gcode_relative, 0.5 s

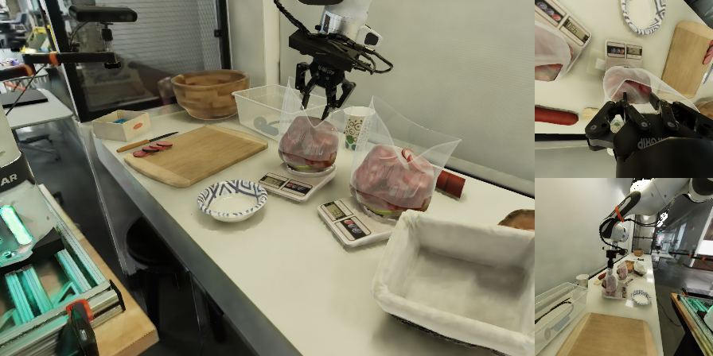R 617 -156 171, -7 27 -96, -23 93 28, 56. Camera 1 -667 416, 59 66 -47, 73 -68 -3

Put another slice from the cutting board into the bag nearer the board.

G91 G1 X0.0 Y0.3 Z0.2 A0.0 B0.0 C0.0 S55.0
